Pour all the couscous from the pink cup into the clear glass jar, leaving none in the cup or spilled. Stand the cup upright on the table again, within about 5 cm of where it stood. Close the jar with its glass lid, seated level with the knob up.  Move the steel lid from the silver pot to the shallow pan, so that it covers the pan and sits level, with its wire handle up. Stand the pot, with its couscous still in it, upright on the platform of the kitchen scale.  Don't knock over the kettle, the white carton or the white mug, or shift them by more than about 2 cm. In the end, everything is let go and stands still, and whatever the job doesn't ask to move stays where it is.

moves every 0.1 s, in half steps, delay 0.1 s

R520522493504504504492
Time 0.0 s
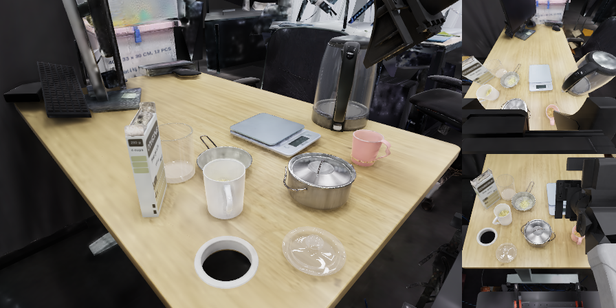C529 R558527380448563558574499567074

R539542488506508506492
R539546484506508506500
R545554487506510506496
R542556492510510507490
R553570487510512507500
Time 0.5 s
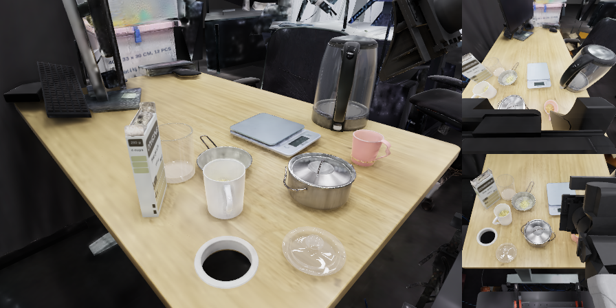C529 R566535377448557563576499564055

R557572485510512507494
R553568489513512509490
R552568491513512511500
R544574496513510509494
R534574502510508507491
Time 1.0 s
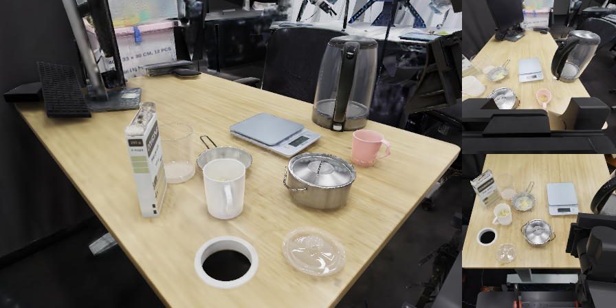C529 R577547373451550571582499557046

R524570505508504508500
R516556507508502506500
R505542514506500504500
R493532516506498502500
R489530519
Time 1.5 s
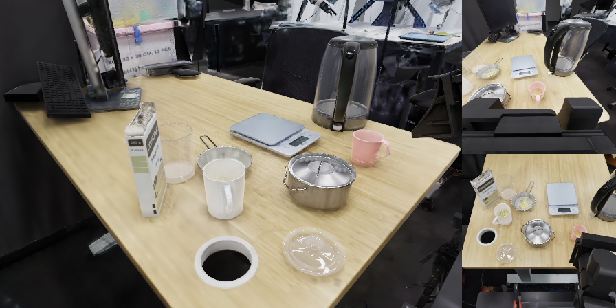C529 R582558374452543576585500553040

R491532517
R493536512
R495534510
R496532508
R496532508
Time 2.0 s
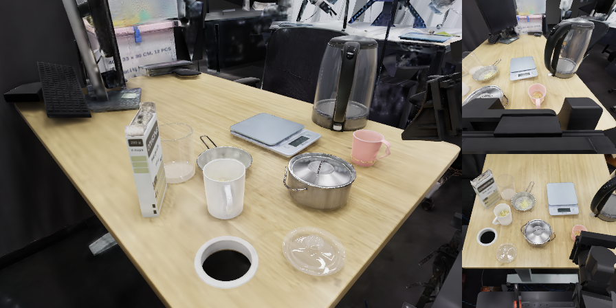C529 R580561377452543577585500553040

R498532504
R502530500
R504526498
R504524496
R504526496
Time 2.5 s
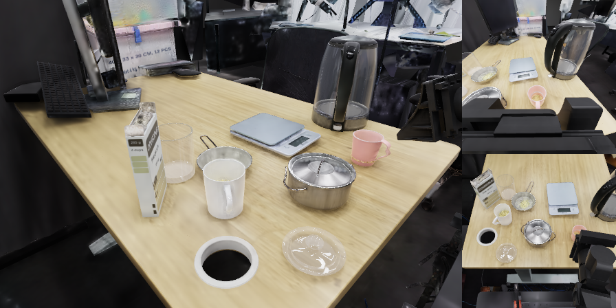C529 R579561379451541577585500553040

R504528494496500496500
R504526494496500496500
R504516496
hold
hold
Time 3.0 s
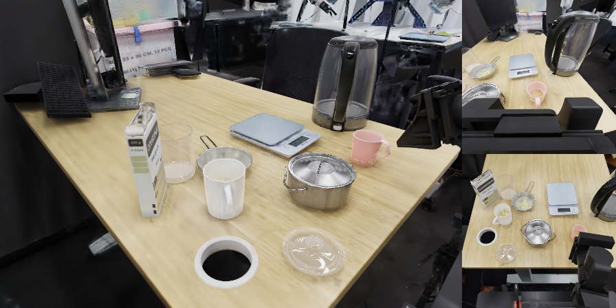C529 R580565378452543576585500553040

hold
R493512514500496500500
R485526527500490500500
R480536537500488500500
R474538539502486502500
R470520534506486504500
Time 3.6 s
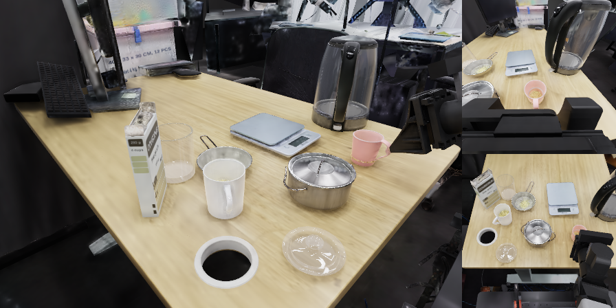C529 R579572382451548573583500555040

R468500532512490507500
R475486523512494507500
R483484515510496505500
R490486507506496504500
R492492502
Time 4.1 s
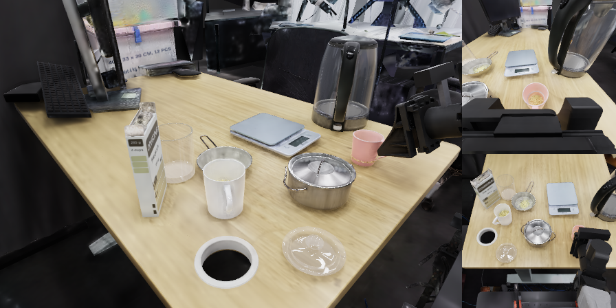C529 R576574386448545573581500558040

R494496498
R494498498
R496498500500498502460
R496498500500500502460
R498500500500500500474
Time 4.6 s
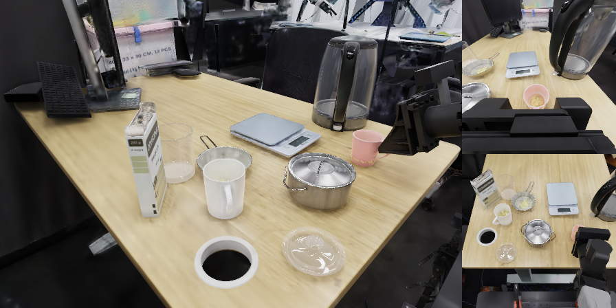C529 R575573386447544572580500559019

R500500500500500500490
R500500500500500500490
R500500500500500500490
R500468500
R500436500
R466406504508492502490
R433386512520482505490
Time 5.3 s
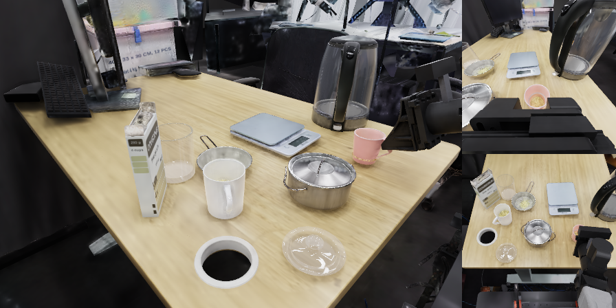C529 R574567386446542572580499560011

R414414511524476503490
R418448510522478501490
R427470516522482501490
R423464522528482502490
R416444531536480508490
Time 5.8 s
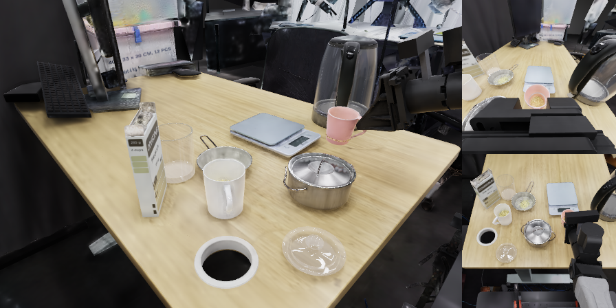C529 R558560385433537565568494573011

R412432535541480512490
R408426537543480514490
R406428533541478516490
R408430531541478516490
R405432527541476516490
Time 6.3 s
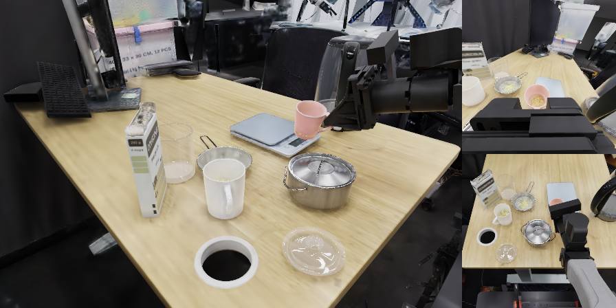C529 R542558389424526559557483581011

R403432525541474514490
R405434521539474514490
R405434519539474514490
R405438517539472514490
R407442517537472514490
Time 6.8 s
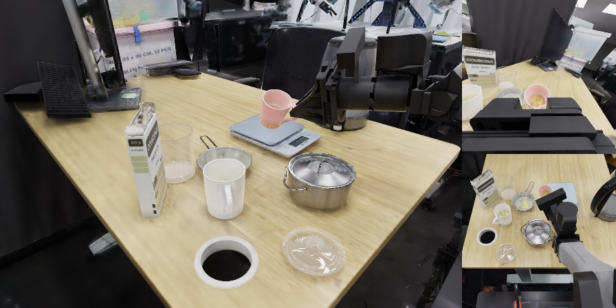C529 R525554392414513549544471585011

R407446515537472512490
R407446513537472512490
R408448511537472512490
R408450509537472512490
R408456509535472510490
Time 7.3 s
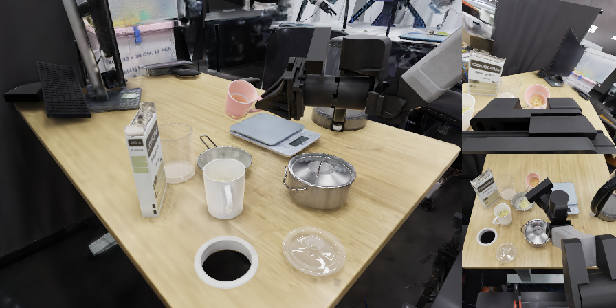C529 R507551395406502535531457585011

R412458509535472510490
R410460507535472510490
R410464505535472510490
R420468502531474508490
R422472500530474506490
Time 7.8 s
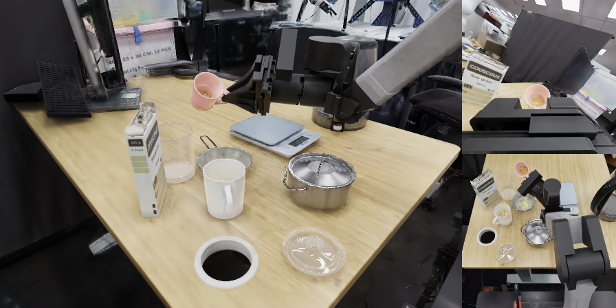C529 R489547397402493518518444581011

R422474500530474506490
R420480502528474504490
R424492502526476503490
R430504500522478499490
R438512499520480499490
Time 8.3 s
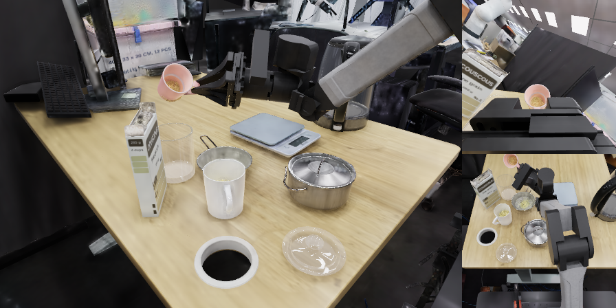C529 R474543398401486501510431572011

R446514499516482497490
R466512498512488497490
R474514499508490496490
R480514499508492498490
R478514501506492500490
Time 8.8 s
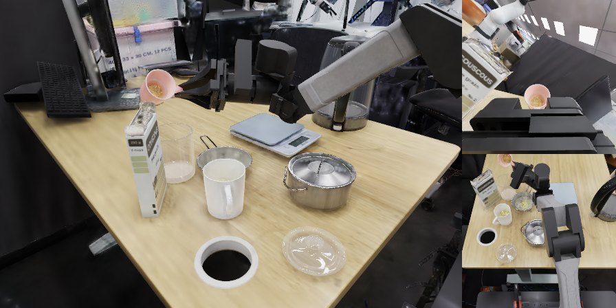C529 R466546398401487490503425566011

R480518501506494498490
R482518501504494498490
R482516501506496498490
R482512501506496500490
R484510501504496500490
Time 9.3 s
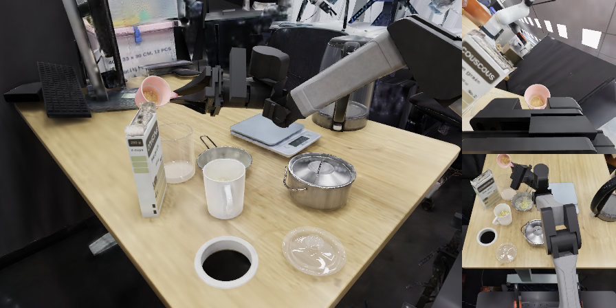C529 R463549398402487487501423564011

R488506501
R492504500
R494500502
R494498502
R496500502
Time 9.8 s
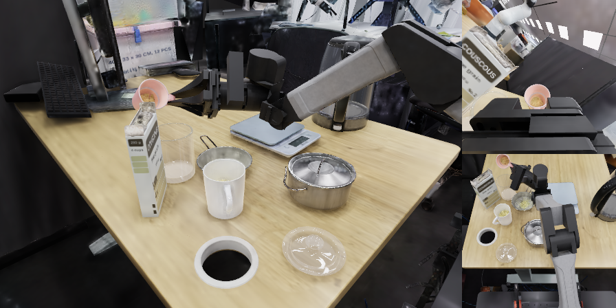C529 R462550398402487485501422563011

R498504502
R498506500
R498506500
hold
hold
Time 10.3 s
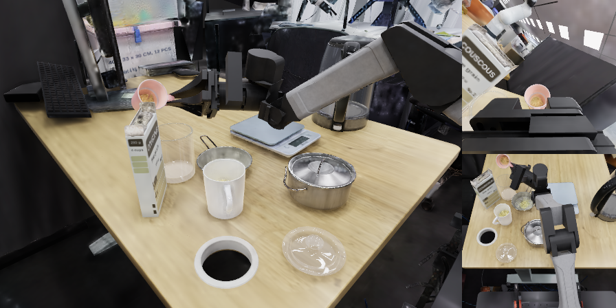C529 R461550399402488485500422563011

R500496500
R500494500
R500496500
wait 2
R506496502512500503490
R512496505524500505490
R516496503536500506490
R520494501542500508490
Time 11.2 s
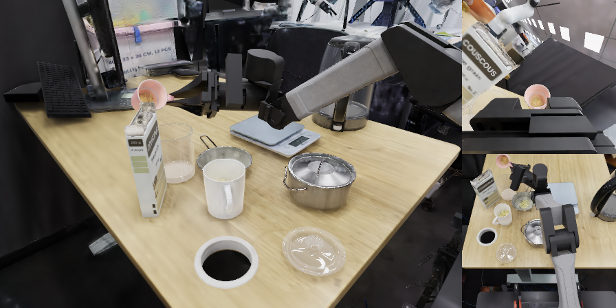C529 R461550398402488484500419558011

R524496497546500507490
R524492495549502509490
R526482493551502511490
R526468495555502513490
R526460493555502515490
